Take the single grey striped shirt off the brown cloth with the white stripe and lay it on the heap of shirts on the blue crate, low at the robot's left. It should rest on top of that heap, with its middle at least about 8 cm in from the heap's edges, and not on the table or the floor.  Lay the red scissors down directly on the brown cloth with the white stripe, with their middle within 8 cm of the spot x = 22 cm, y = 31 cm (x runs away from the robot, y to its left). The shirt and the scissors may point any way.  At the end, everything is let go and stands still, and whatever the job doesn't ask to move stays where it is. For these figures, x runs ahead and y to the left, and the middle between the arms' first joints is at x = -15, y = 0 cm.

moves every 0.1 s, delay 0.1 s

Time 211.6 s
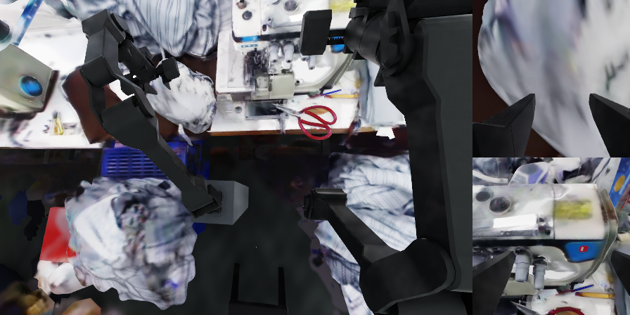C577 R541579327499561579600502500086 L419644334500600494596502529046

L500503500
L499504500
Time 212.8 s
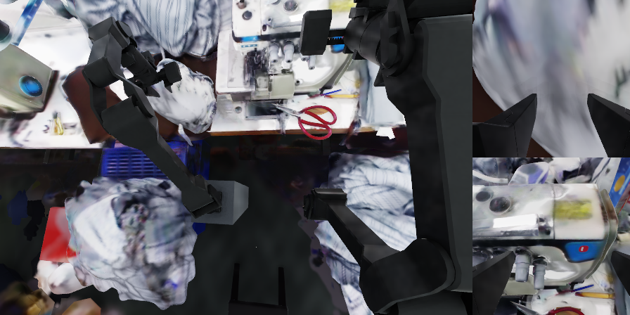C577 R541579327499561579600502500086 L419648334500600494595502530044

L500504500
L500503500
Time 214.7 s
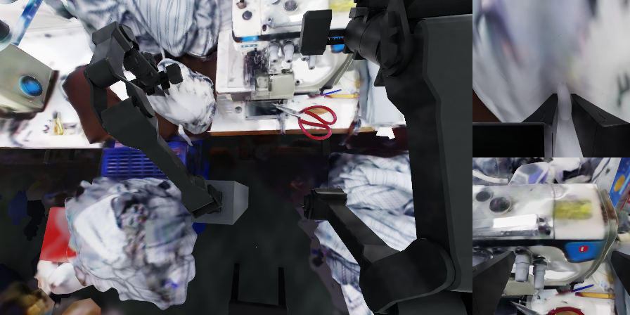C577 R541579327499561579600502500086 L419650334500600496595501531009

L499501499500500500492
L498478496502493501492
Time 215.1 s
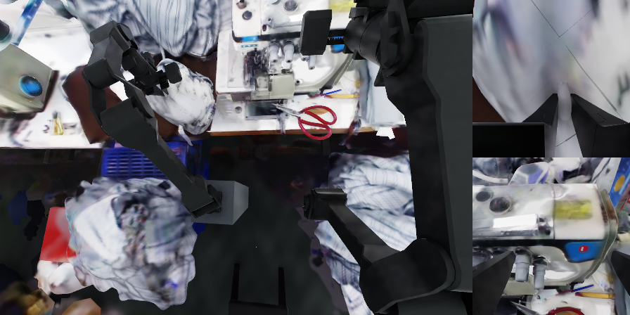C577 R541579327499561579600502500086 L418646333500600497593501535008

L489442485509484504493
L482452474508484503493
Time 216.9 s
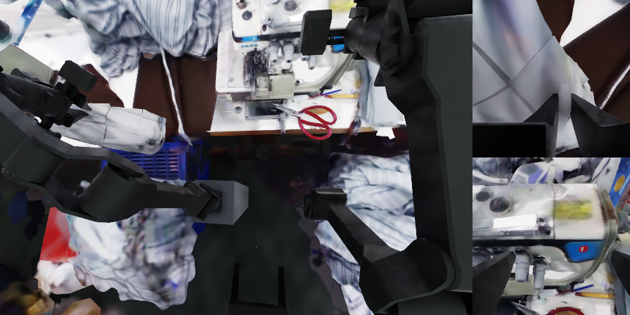C577 R541579327499561579600502500086 L393602298483596521556492582008

hold
hold
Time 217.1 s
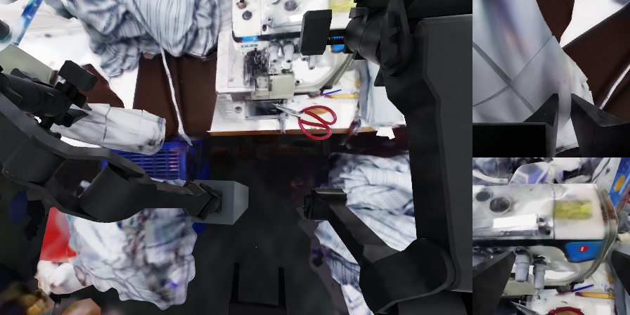C577 R541579327499561579600502500086 L393602298483596521556492582008

hold
hold
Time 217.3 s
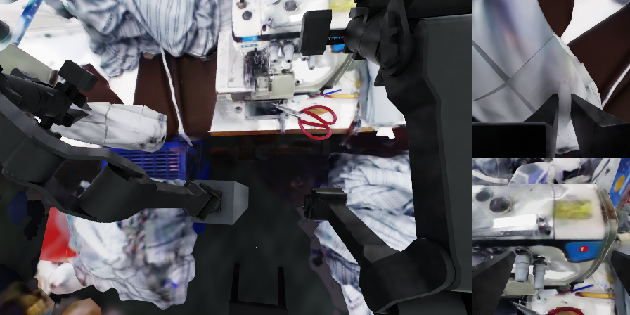C577 R541579327499561579600502500086 L393602298483596521556492582008

hold
hold
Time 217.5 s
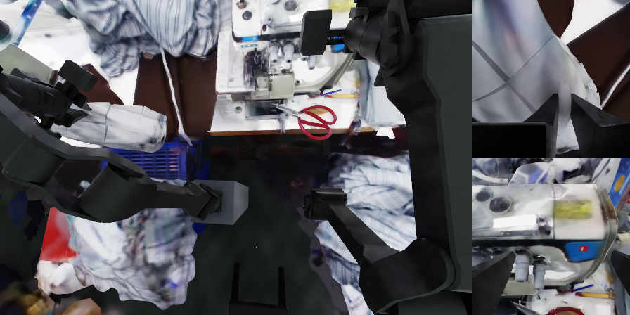C577 R541579327499561579600502500086 L393602298483596521556492582008

hold
hold
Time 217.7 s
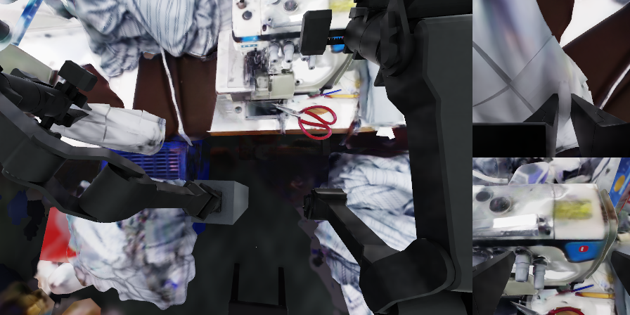C577 R541579327499561579600502500086 L393602298483596521556492582008

hold
hold
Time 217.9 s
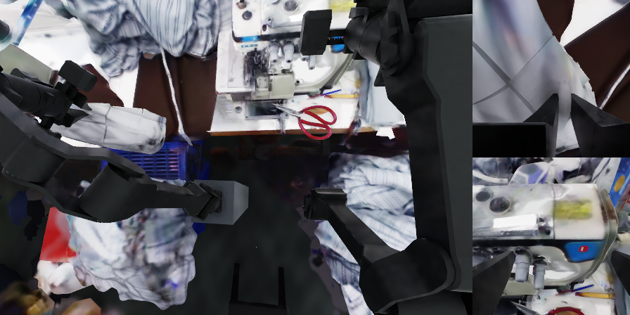C577 R541579327499561579600502500086 L393602298483596521556492582008

hold
hold
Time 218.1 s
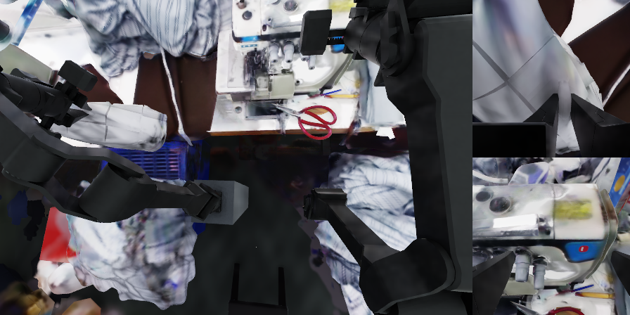C577 R541579327499561579600502500086 L393602298483596521556492582008

hold
hold
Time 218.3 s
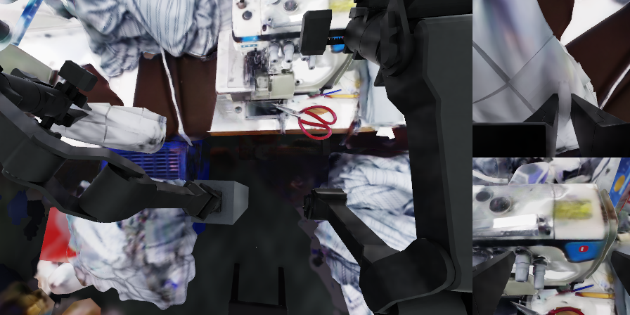C577 R541579327499561579600502500086 L393602298483596521556492582008

hold
hold
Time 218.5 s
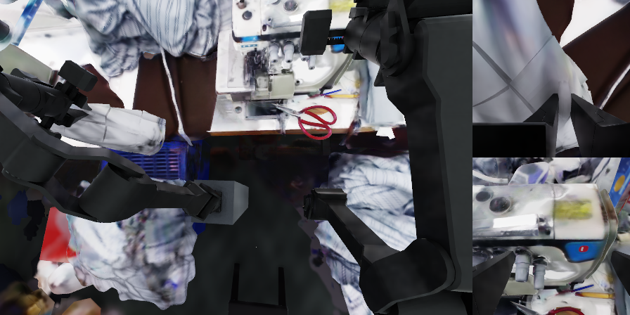C577 R541579327499561579600502500086 L393602298483596521556492582008

hold
hold
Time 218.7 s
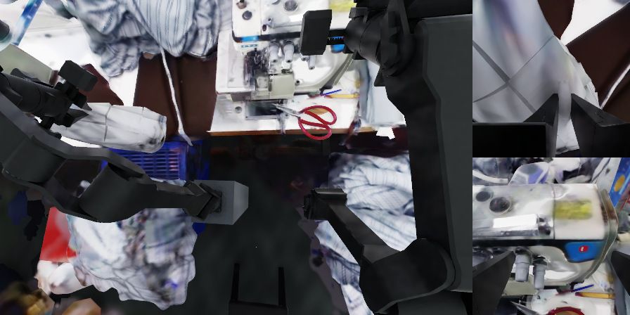C577 R541579327499561579600502500086 L393602298483596521556492582008

hold
hold
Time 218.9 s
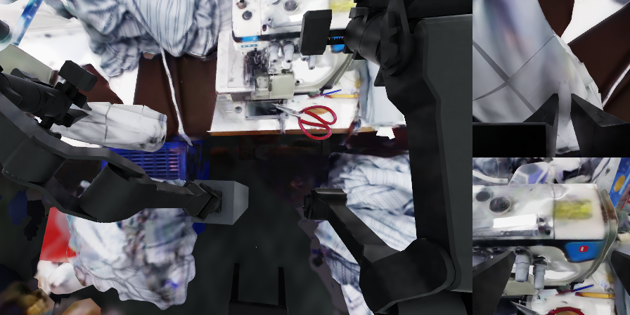C577 R541579327499561579600502500086 L393602298483596521556492582008

hold
hold
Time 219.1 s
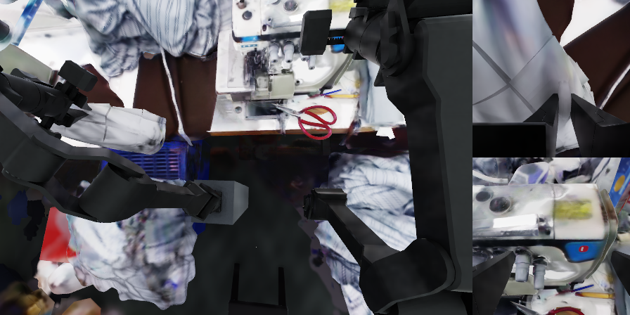C577 R541579327499561579600502500086 L393602298483596521556492582008

hold
hold
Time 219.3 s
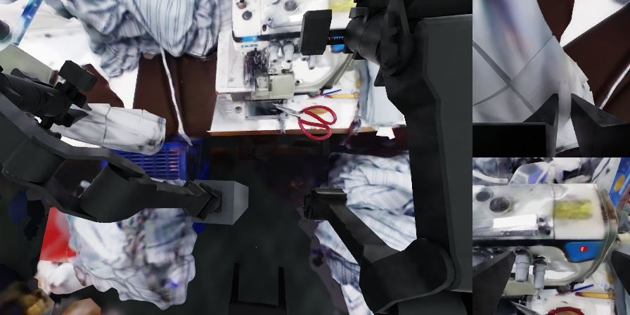C577 R541579327499561579600502500086 L393602298483596521556492582008

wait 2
L495501498
L483506491498499501493
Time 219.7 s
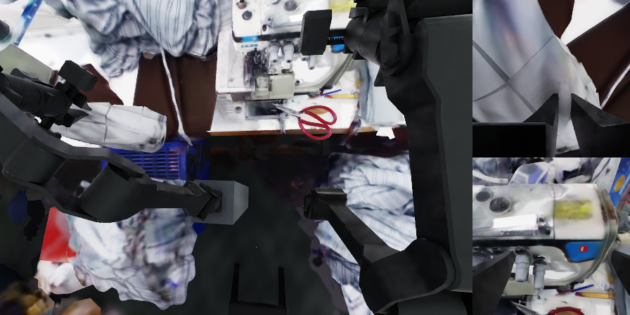C577 R541579327499561579600502500086 L393602298483596521556492582008

L467513479496498501493
L452520465494497502493
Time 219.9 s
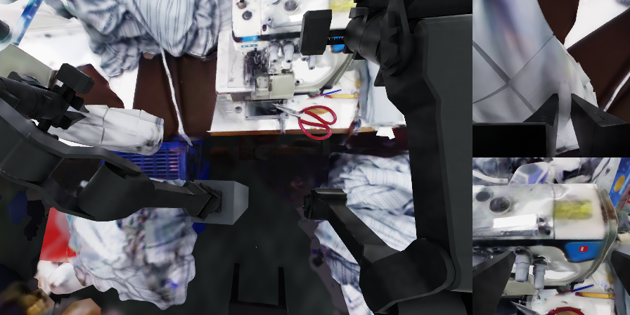C577 R541579327499561579600502500086 L389603296482596520556493583008

L442526451493497501493
L438532436491497500493
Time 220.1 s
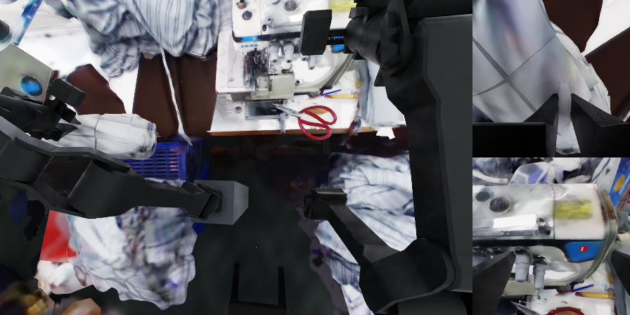C577 R541579327499561579600502500086 L378608288481597515554497584008

L438536420491497500493
L443542407491497499493
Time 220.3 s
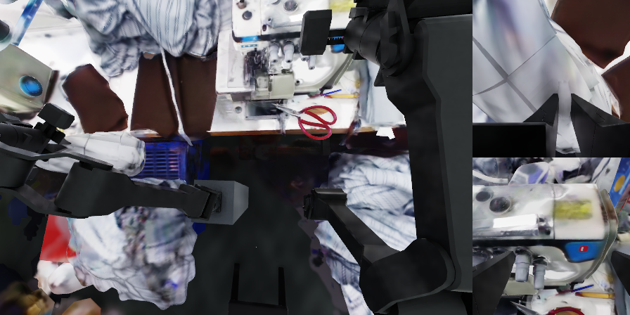C577 R541579327499561579600502500086 L366614275481598510552502585008

L453545396491497498493
L466547390492496496493
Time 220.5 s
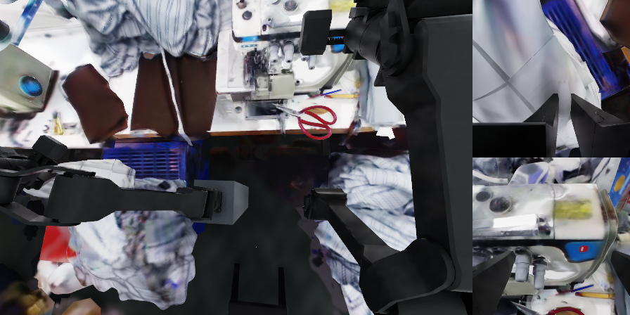C577 R541579327499561579600502500086 L355623255482598504550506586008

L479546390493496496493
L492545395495497495493
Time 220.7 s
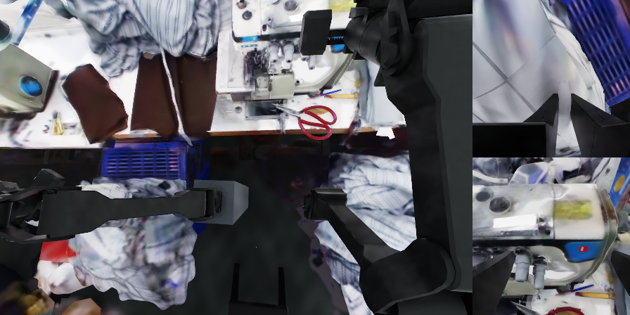C577 R541579327499561579600502500086 L349632233484599499548509587008

L503542405496498495493
L509535422497499496493
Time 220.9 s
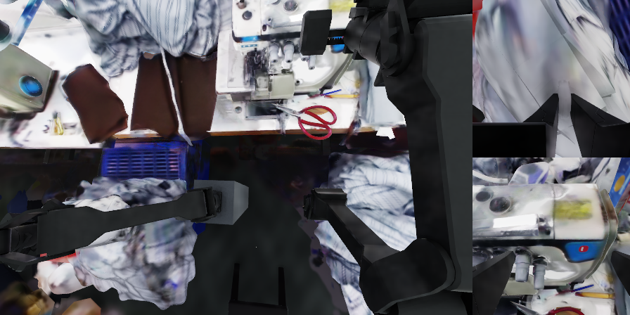C577 R541579327499561579600502500086 L348642213487599496547510588008

L510526443498499497493
L507515466
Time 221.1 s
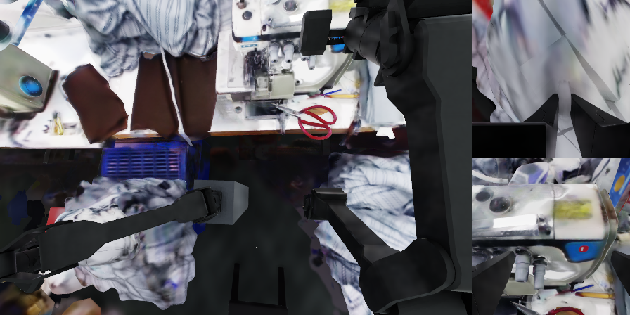C577 R541579327499561579600502500086 L350648198490599494546510588008

L503506487
L501502498
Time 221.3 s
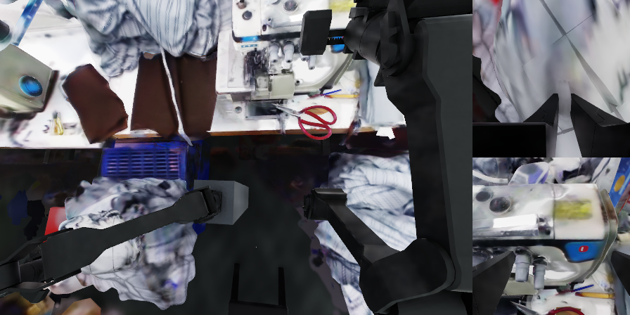C577 R541579327499561579600502500086 L351651192491599494546510588008

hold
hold
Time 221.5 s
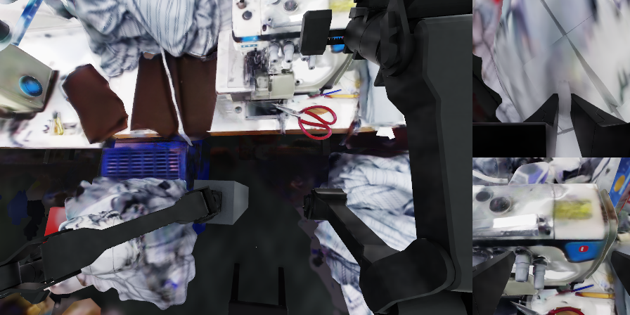C577 R541579327499561579600502500086 L351651192491599493546510588008

hold
hold
R502500498500500500460 L500500500499500500538
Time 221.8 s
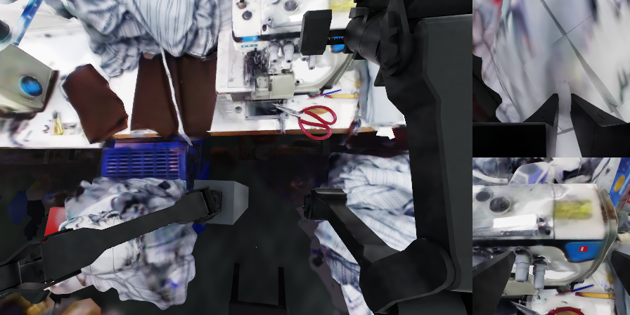C577 R541579327499561579600502500086 L351651192490599493546510588008

R503500497500500500460 L500500500499500499538
R503500496500500500460 L500500501500500499532
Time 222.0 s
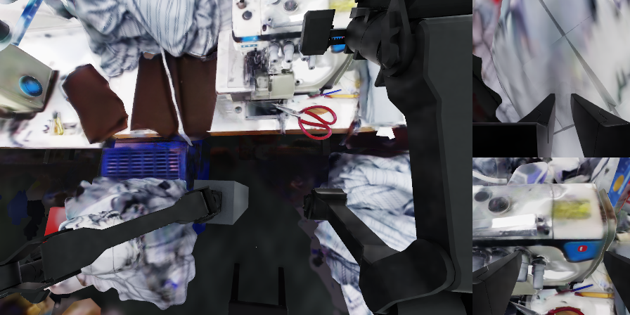C577 R542579327500561579600502499061 L351651192491599493546511588024

R503500497500500500474 L501501500500500500510
R503500497
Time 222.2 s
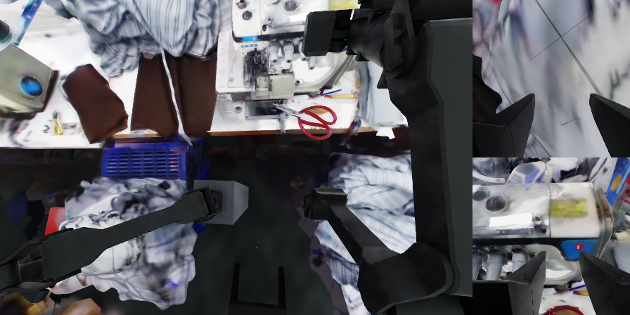C577 R543579326500561579600502499028 L351651192491599493546511588047

R503501496
R503500496
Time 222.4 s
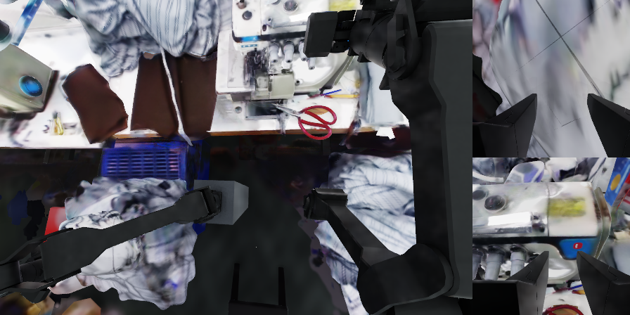C577 R544579326500561579600502499024 L351651192491599493546511588044

R503500497
R503500497
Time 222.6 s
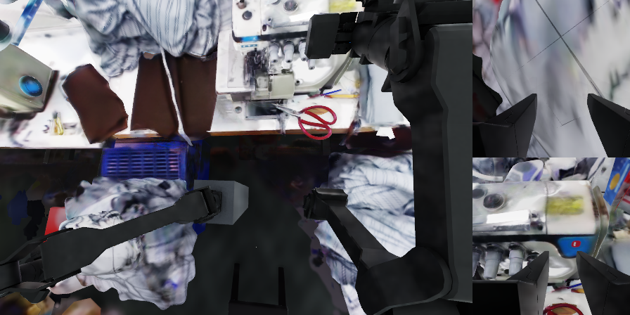C577 R544579325500561579600502499024 L351651192491599493546511588044

R502500497
R502500496
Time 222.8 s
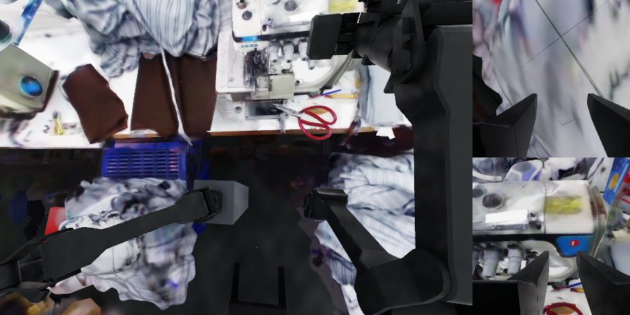C577 R545579324500561579600502499024 L351651192491599493546511588044

R502500497
R502499498
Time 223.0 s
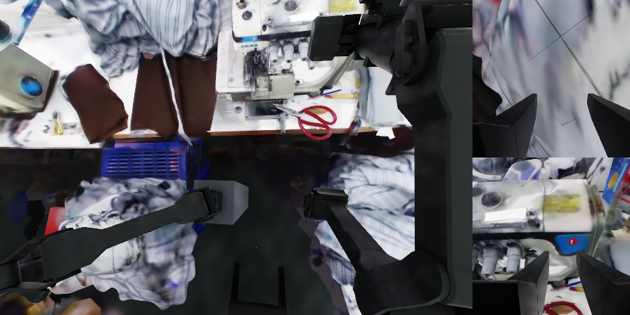C577 R545579324500561579600502499024 L351651192491599493546511588044

hold
hold
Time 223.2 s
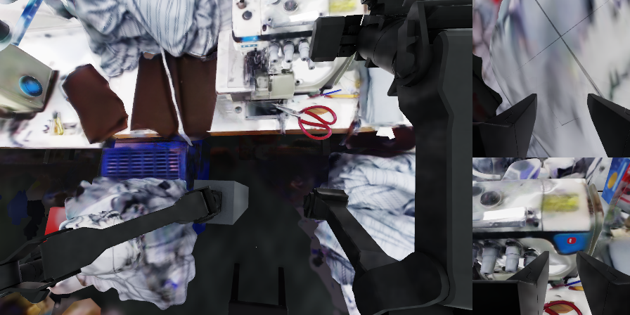C577 R546579323500561579600502499024 L351651192491599493546511588044

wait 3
L503476501498500506500
L507453504495500511500
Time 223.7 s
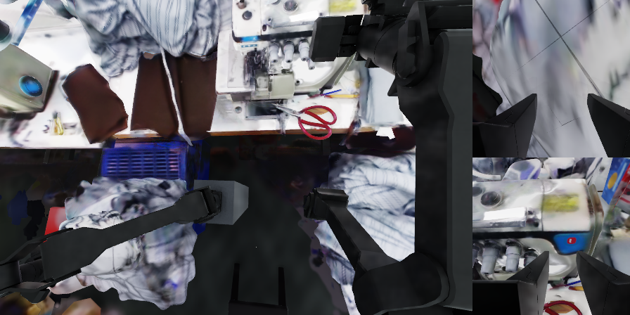C577 R546579323500561579600502499024 L352650192490599492546512588044

L508439504494500515500
L509440504494500515500
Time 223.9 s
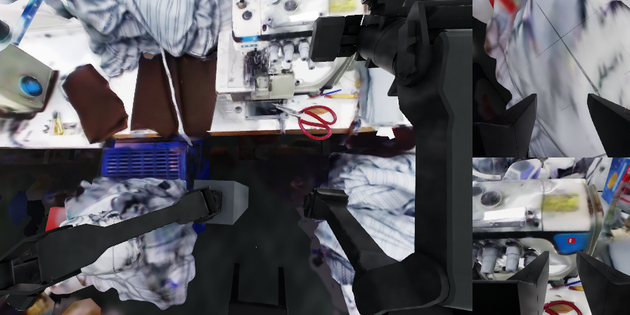C577 R546579323500561579600502499024 L353639193481597488545519587044

L506465503497500509500
L501488501499500503500
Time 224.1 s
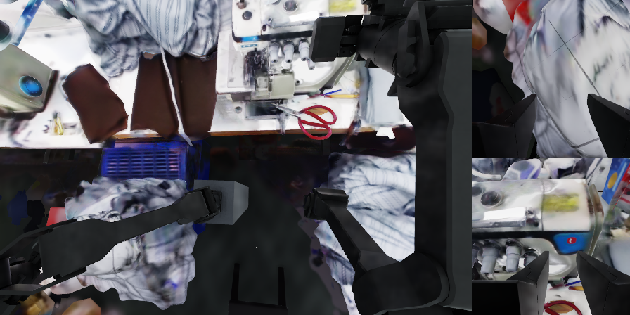C577 R546579323500561579600502499024 L354628193472595485543527586044

hold
hold
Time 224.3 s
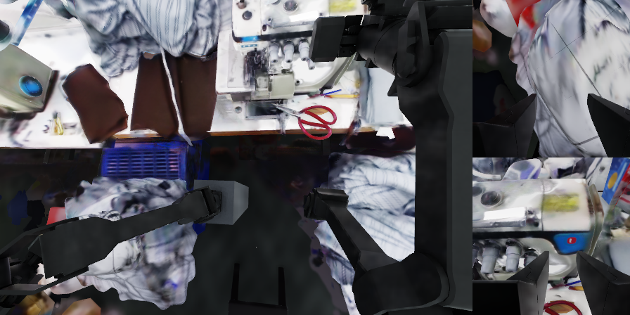C577 R546579323500561579600502499024 L354627193471594484543527586044

hold
hold
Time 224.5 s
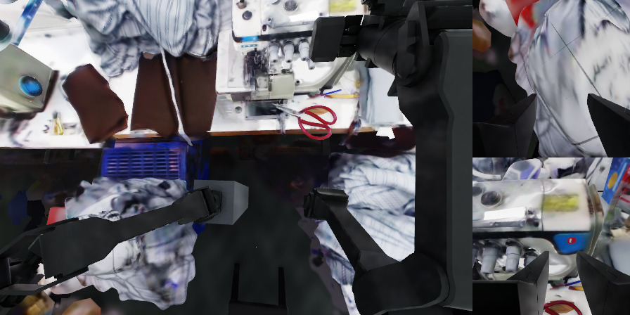C577 R546579323500561579600502499024 L354627193471594484543527586044

R499505500499499499500
R500515500496496497500
R500530498492492495500
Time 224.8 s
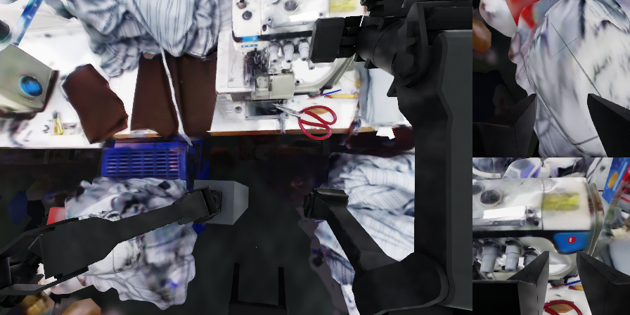C577 R546580323499562579600501500024 L354627193471594484543527586044

R500545495489489493500
R499556490487486491500
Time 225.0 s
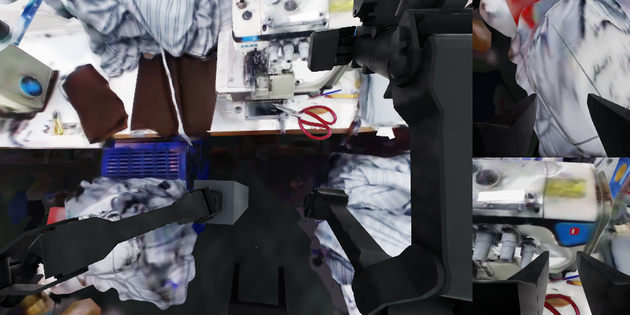C577 R546587323497566575600497507024 L354627193471594484543527586044

R498564486485483491500
R498567480484481492500
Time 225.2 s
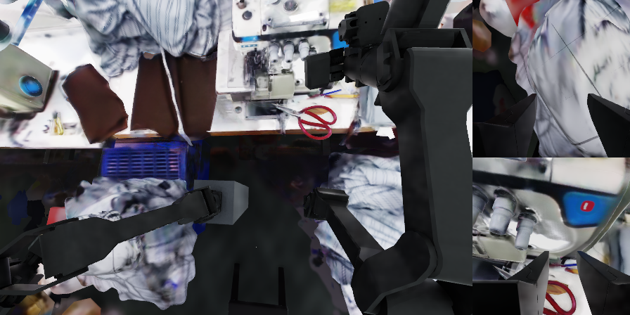C577 R545599320494573568598492517024 L354627193471594484543527586044

R496569474484479493500
R494565469485478495500
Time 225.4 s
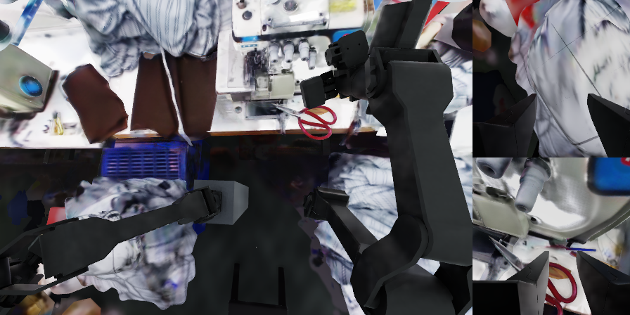C577 R545612316489581557594490532024 L354627193471594484543527586044

R493562466486479497500
R492554465488480499500
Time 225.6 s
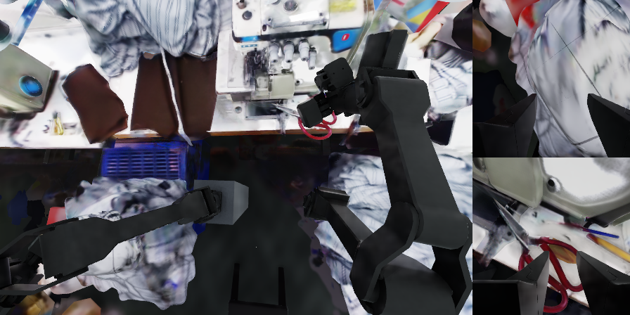C577 R543625309483587547588492547024 L354627193471594484543527586044

R492546465490482500500
R492536469492485501500
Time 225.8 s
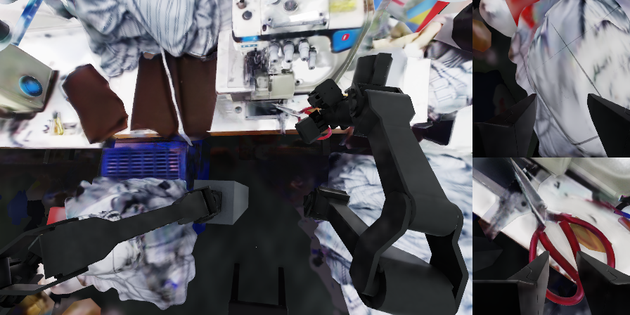C577 R542635302478590537581496559024 L354627193471594484543527586044

R493526476494489501500
R496515486497493501500
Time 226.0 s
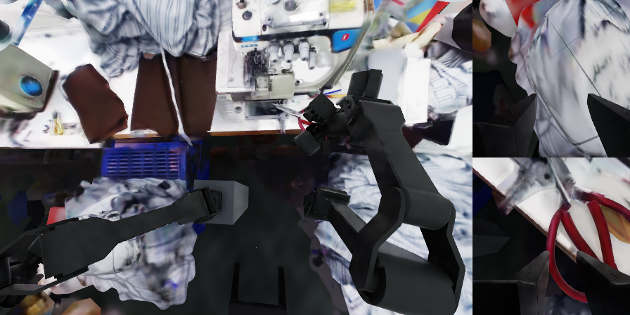C577 R540641296473592529574500567024 L354627193471594484543527586044

R499506495
hold
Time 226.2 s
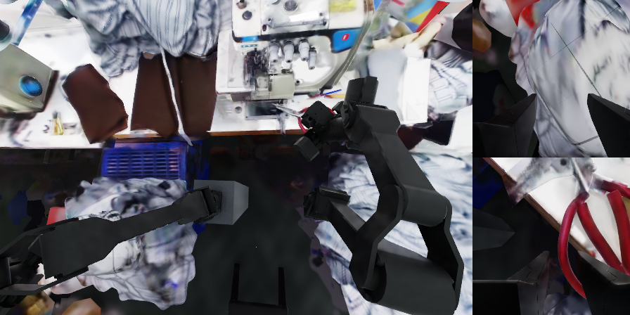C577 R540644293472592527572502570024 L354627193471594484543527586044

hold
hold
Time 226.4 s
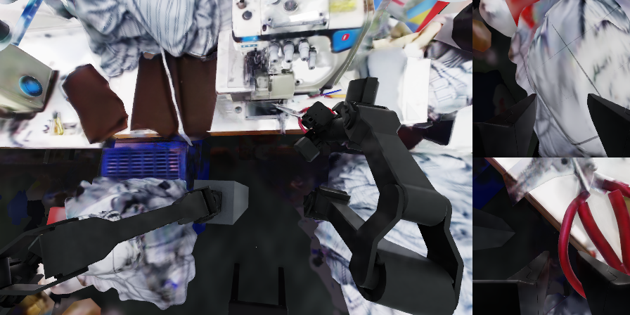C577 R540644293471592527571502570024 L354627193471594485543527586044

hold
R499504501
R498508502500499500500
R498511504
